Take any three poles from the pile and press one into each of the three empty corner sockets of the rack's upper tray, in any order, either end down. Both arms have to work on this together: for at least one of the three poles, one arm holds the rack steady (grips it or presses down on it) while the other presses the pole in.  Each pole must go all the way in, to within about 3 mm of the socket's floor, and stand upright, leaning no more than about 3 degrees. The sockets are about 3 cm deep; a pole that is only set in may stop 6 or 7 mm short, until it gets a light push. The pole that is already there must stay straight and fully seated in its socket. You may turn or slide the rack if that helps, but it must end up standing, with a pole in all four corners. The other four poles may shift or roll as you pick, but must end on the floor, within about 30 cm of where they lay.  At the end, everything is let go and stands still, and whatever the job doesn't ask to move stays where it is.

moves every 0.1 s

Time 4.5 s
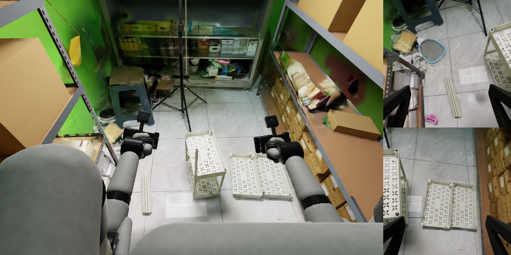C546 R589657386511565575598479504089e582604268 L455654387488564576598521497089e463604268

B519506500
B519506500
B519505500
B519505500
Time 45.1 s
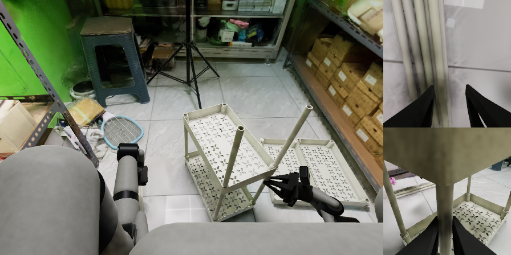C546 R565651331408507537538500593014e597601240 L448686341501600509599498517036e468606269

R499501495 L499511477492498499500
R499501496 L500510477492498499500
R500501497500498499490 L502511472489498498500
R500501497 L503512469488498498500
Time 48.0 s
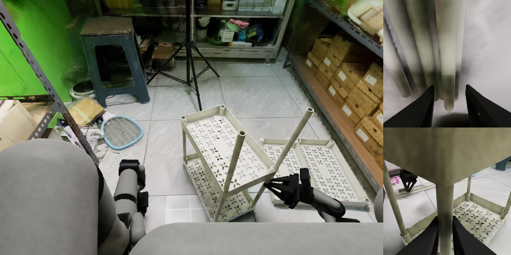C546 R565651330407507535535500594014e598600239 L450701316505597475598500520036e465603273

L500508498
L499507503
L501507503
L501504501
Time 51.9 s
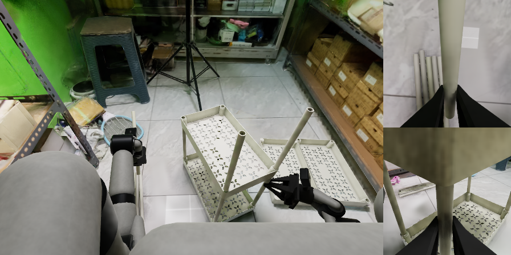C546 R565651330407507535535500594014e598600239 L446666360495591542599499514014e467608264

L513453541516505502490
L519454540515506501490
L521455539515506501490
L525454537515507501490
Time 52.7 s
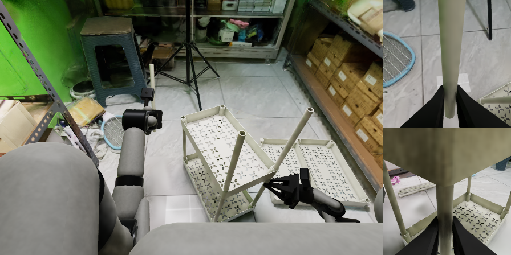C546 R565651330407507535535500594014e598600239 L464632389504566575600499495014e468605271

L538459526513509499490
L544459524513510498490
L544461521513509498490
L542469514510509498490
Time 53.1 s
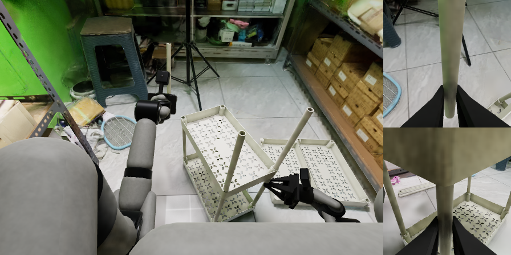C546 R565651330407507535535500594014e598600239 L482615399517549586598500481014e470603275

L537476510508508499490
L531480508507507499490
L522487505504505499490
L523488503504505499490
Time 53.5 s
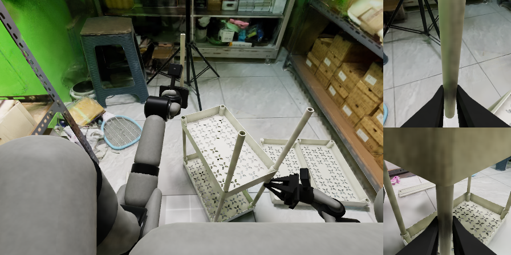C546 R565651330407507535535500594014e598600239 L493608402525542588596500473014e471602277

L530487503505506499490
L537485502505508499490
L525488502503505499490
L519491501503504500490
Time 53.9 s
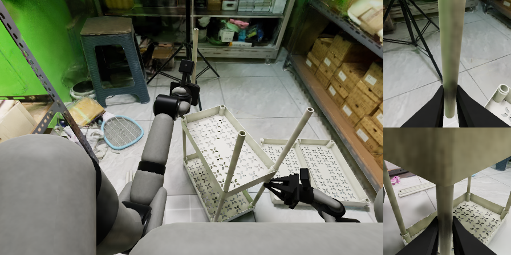C546 R565651330407507535535500594014e598600239 L504604402532537587594500466014e473601278

L519494500502504500490
L520495499501504500490
L516494499502503500490
L514494499502503500490
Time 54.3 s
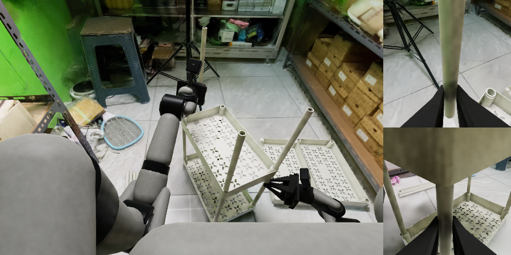C546 R565651330407507535535500594014e598600239 L510603402536535587592500461014e474601278

L511496500
L509497500500502500490
L510496500501503500490
L509496500
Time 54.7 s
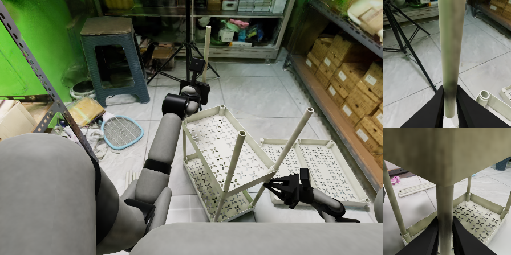C546 R565651330407507535535500594014e598600239 L513602401538534586591500459014e474601279

L510497499501502500490
L507497500
L504497501
L502499501
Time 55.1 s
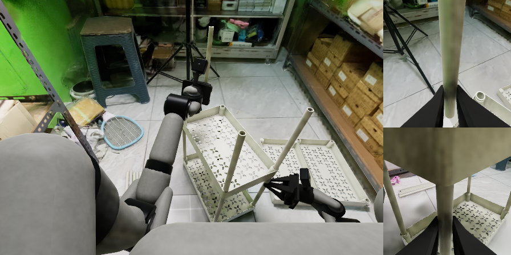C546 R565651330407507535535500594014e598600239 L515602401540534585591500458014e475601279

L502498500
L502497500
L502498500
hold
hold
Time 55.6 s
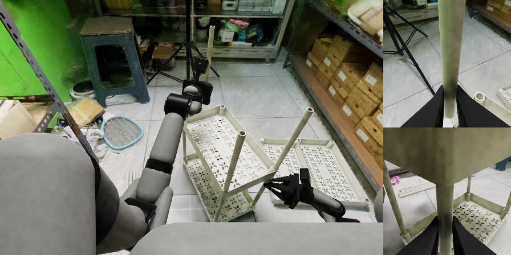C546 R565651330407507535535500594014e598600239 L515601401540533585591500458014e475600279

hold
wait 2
L514503504
L528505507
L537504509
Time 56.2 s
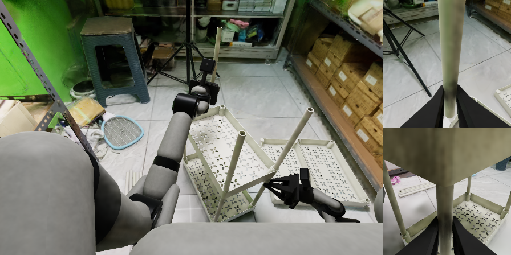C546 R565651330407507535535500594014e598600239 L523603403541534585590500457014e478599281

L532501509
L526500508500500500490
L516500505
L511503505
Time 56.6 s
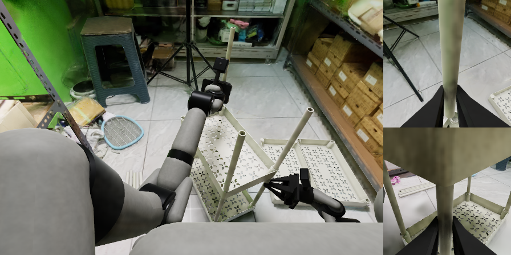C546 R565651330407507535535500594014e598600239 L532604405541535584590500456014e484596285

L509508504
L510511503
L506506502
L503505502
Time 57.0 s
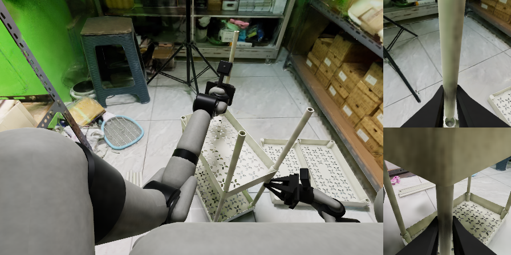C546 R565651330407507535535500594014e598600239 L536607406541535584590500456014e486595286

L500506501
L499509500
L498510501
L497512501
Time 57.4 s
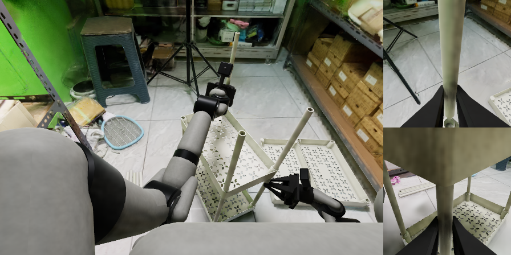C546 R565651330407507535535500594014e598600239 L536608407541534585590500456014e486595286

L497510500
L498505500
L498504500
L498504500
L498504500
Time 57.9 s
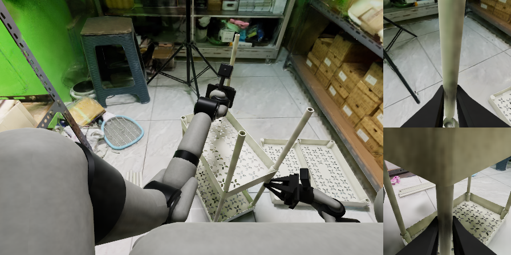C546 R565651330407507535535500594014e598600239 L537609407541534585590500456014e487595286

L498504500
L498503500
L498502500
L498501501
L498501501
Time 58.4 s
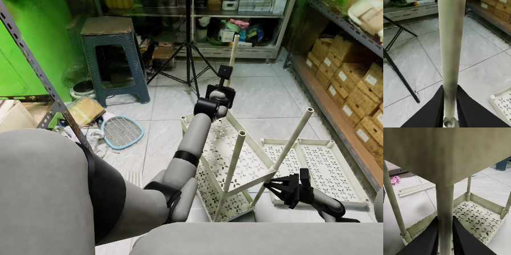C546 R565651330407507535535500594014e598600239 L536610407541534585590500456014e487595285

hold
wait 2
L498503497
L497506494
L497507492
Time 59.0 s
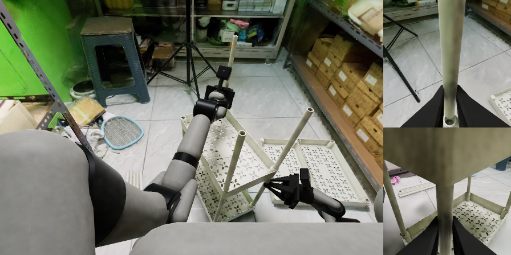C546 R565651330407507535535500594014e598600239 L535611406540534585590500457014e486596284

L496509491
L499507493
L502507497
L504507500
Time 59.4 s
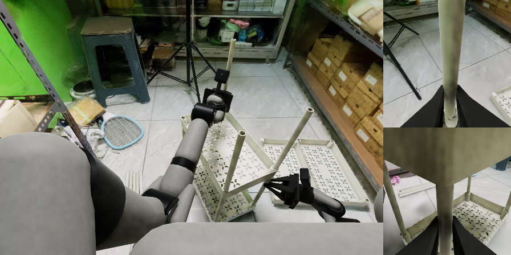C546 R565651330407507535535500594014e598600239 L534613404540533585590500457014e485598283

L503510500501500499490
L502511500502500499490
L501512499502500499490
L500511499502500499490
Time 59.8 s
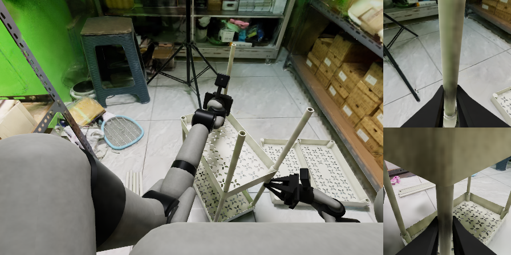C546 R565651330407507535535500594014e598600240 L535616404541530586590500457014e485598282

L500510499503500498490
L500511498503501498490
L499513498
L499510499
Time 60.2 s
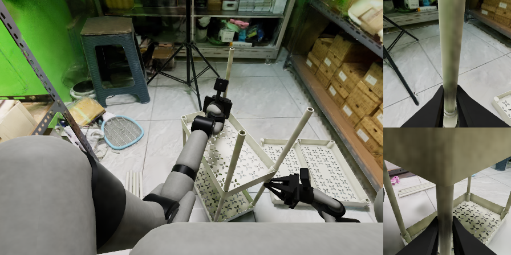C546 R565651330407507535536500593014e598600240 L535618404541526587590500457014e486599281

L499512499
L498515498
L498514498
L498514498497500500490
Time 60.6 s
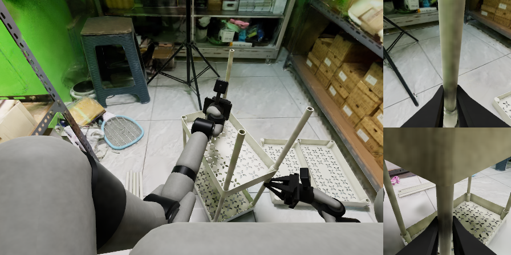C546 R565651330407507535536500593014e598600240 L535620404542524588590500457014e486599281

L498517497496500500490
L498517497497500500490
L497520496496500501490
L497523495496500501490
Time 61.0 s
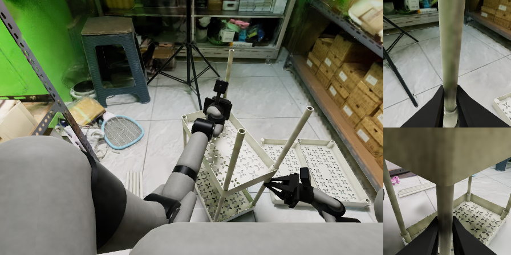C546 R565651330407507535536500593014e598600240 L535620405542524588590499457014e486599281

L497524495495500501490
L496527494495500502490
L495530493494500502490
L495532493494500502490
